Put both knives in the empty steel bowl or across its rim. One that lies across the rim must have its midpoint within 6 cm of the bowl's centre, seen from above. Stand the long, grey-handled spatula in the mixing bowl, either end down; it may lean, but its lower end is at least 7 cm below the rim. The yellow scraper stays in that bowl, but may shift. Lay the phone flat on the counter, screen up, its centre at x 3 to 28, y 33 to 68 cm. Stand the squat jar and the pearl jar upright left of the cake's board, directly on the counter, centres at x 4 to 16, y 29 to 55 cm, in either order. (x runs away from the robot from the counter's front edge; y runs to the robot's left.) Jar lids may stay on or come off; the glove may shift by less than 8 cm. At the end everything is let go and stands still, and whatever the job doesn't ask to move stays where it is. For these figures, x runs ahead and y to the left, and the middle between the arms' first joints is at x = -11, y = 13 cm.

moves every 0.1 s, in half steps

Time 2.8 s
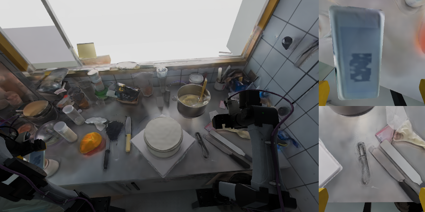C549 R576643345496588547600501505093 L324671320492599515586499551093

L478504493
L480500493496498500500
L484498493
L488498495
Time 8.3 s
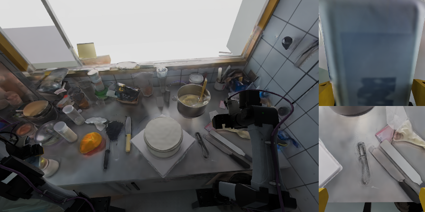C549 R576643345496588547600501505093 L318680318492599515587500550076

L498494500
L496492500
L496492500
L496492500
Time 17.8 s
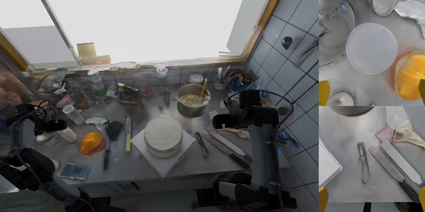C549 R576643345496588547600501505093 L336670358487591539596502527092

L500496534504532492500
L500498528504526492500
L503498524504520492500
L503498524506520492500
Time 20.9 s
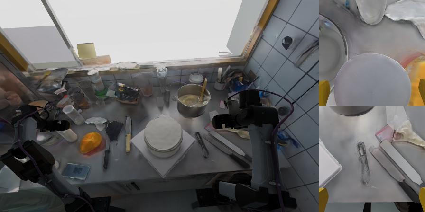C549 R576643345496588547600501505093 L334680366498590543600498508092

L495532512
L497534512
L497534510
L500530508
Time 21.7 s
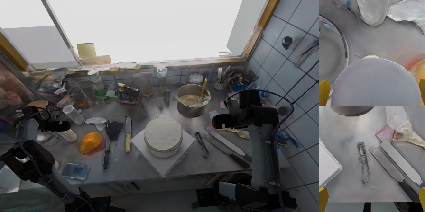C549 R576643345496588547600501505093 L333682367497590544600499508092

L502522506
L500520504
L498512502
L498504502
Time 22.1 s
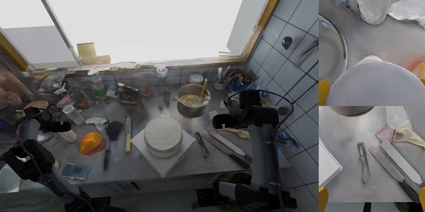C549 R576643345496588547600501505093 L333685367498590544600499508092

hold
hold
hold
hold
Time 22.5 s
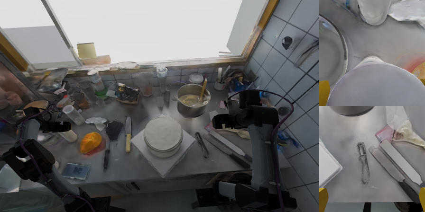C549 R576643345496588547600501505093 L333685368498590544600499508092

L500500498498500500460
L500500496498500500460
L500500498498500500460
L500500496498500500460
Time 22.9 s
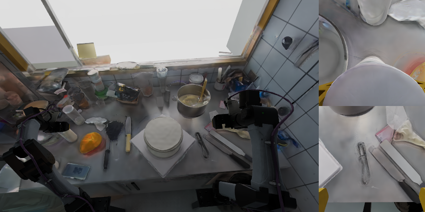C549 R576643345496588547600501505093 L333685368497590544600499508065

L500500496498500500460
L500500496498500500460
L502474496
L502448494
L502410492
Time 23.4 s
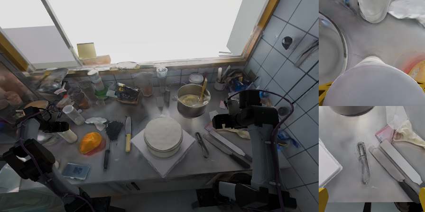C549 R576643345496588547600501505093 L333684367499591541600498508065

L504374496
L502360502508500504490
L506368500510502507490
L510414495506502502490
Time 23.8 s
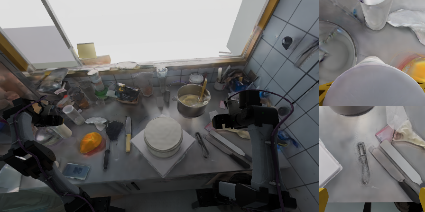C549 R576643345496588547600501505093 L332667368496590543600500508065

L513456491
L512480493
L506478500
L502468506510502505490
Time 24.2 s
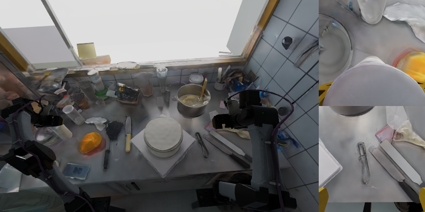C549 R576643345496588547600501505093 L333668365500592538600497508065

L499462510512502507490
L499462510514502507490
L499462510512502507490
L500468508512502505490
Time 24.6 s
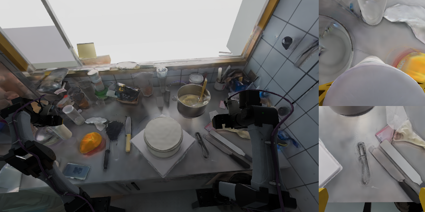C549 R576643345496588547600501505093 L333667366499592539600498508065

L500470508510502505490
L502478504508502502490
L502480504508500502490
L504482502506500502490
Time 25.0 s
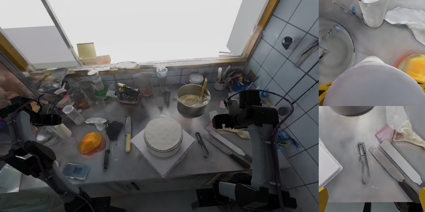C549 R576643345496588547600501505093 L333665366498591541600499508065

L504484502506500502490
L504488502
L504496502
L502504502
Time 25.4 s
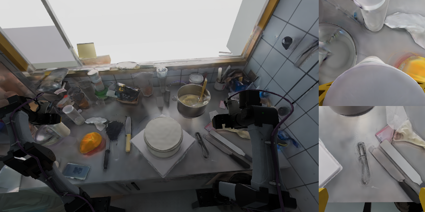C549 R576643345496588547600501505093 L333662366496590544600500508065

L502512500
L502514500
L502514500
L502510500
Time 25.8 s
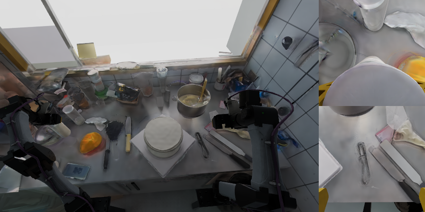C549 R576643345496588547600501505093 L333663366497590543600500508065

L500506502
L500506502
L500504502
L500504500
L500504500
L498504500
L523504487500506498490
L547502477500510498490
L574496464500514500490
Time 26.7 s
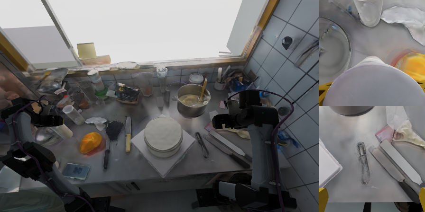C549 R576643345496588547600501505093 L337667364500592540600497507065

L586474461504518502490
L586460463510520507490
L559462475512516507490
L558476473508518506490
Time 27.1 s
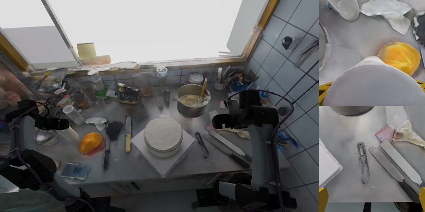C549 R576643345496588547600501505093 L350663358502591542600498500065

L562488471504518504490
L574498464502520502490
L564494468502518502490
L564486468504518504490
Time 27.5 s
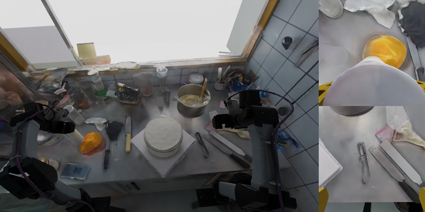C549 R576643345496588547600501505093 L361663353506591542600497492065

L564486468504520504490
L576492460502520504490
L562496465502518502490
L562496465500516502490
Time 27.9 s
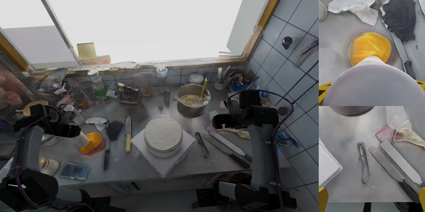C549 R576643345496588547600501505093 L373661348509590543599498483065

L562498463500516502490
L574502458498518502490
L560502463498514502490
L558502463498512502490
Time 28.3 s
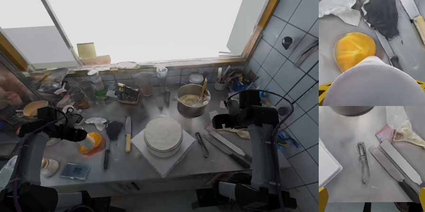C549 R576643345496588547600501505093 L384660343513589543596499473065

L558506459496510502490
L571512454494510502490
L554508461496506504490
L550508461496506504490
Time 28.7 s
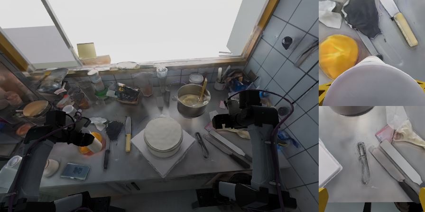C549 R576643345496588547600501505093 L397660338518588543593498464065

L548512459494504506490
L559518455494508506490
L546514463494504506490
L544516464494504506490
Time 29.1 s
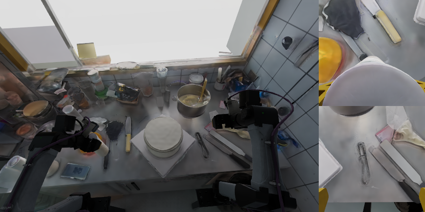C549 R576643345496588547600501505093 L408660332522588541590498457065

L546516467494504508490
L556522461494508508490
L542518468496504508490
L538520472498500508490
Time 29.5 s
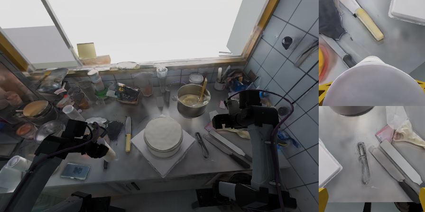C549 R576643345496588547600501505093 L420662325526589537586497448065

L542524474500498508490
L554528473500500508490
L541522484502498508490
L532534496506494508490
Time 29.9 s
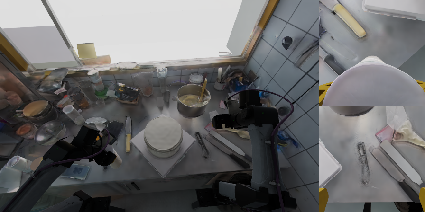C549 R576643345496588547600501505093 L430666318528590532581495442065

L528548504508494508490
L530558502508496508490
L518540509508494506490
L507534522510490505490
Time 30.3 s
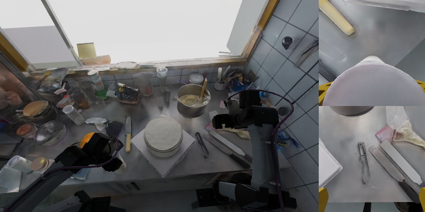C549 R576643345496588547600501505093 L436674314528591530580495440065

L496532532514488505490
L494536532512490505490
L493534526510492507490
L495526526510494505490
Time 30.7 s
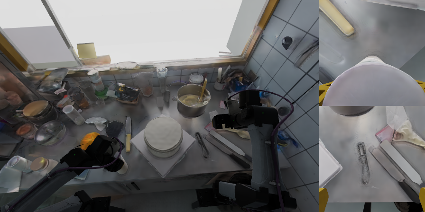C549 R576643345496588547600501505093 L436680315528591531581495442065

L495516526512494505490
L493516524510494507490
L493514522510494507490
L491518520510494507490
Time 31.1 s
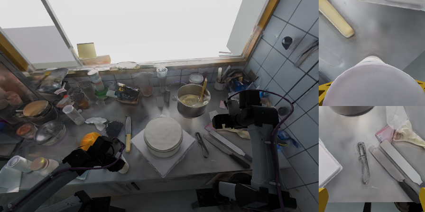C549 R576643345496588547600501505093 L437682316528590532581495442065

L489520517508494506490
L489518517508494508490
L489510519510494507490
L489508519510494507490
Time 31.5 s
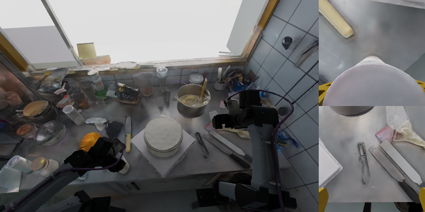C549 R576643345496588547600501505093 L437684316529590533581495442065

L489508517508494508490
L487508515506494508490
L487508515505494510490
L487508515506496508490
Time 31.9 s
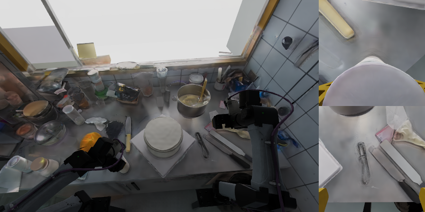C549 R576643345496588547600501505093 L437684317528590534582496442065

L489508513506496508490
L491506510504496508490
L492506508502498506490
L494506504
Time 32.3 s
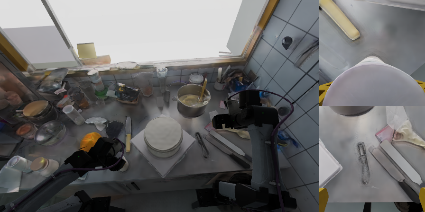C549 R576643345496588547600501505093 L436684318525589537583500444065

L498504500
L498504500
L498504500
L498504500
L498504498
L498504498
L498504498
L498504498
L500504498
L500504498
L498504498498500502521
L498504498498500502521
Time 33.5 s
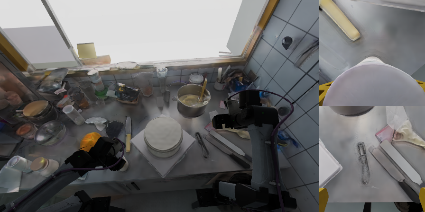C549 R576643345496588547600501505093 L436685319525590537583500444075

L498504496498500502518
L498500494
L496498494
L496498494
L493474488
L489452481
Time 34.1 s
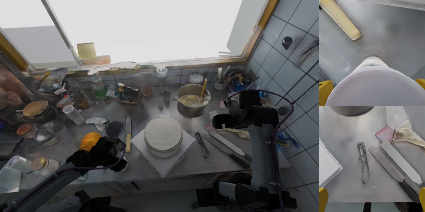C549 R576643345496588547600501505093 L436684319524590536583500444084

L483420473498500500508
L480396469500500500508
L464402466498494500500
L446422463492486504500
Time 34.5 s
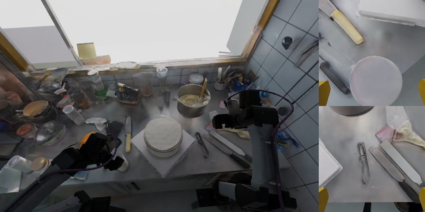C549 R576643345496588547600501505093 L434669317527587540583500444091

L424458468488472505495
L409480475486460505495
L403500480488452505493
L405506485490448503495
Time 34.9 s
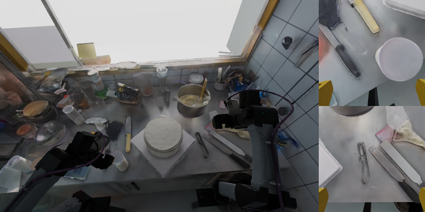C549 R576643345496588547600501505093 L422665316518589542592501461084

L408520491492448502493
L410536493490448501495
L437540488490462501500
L456552502490468499494
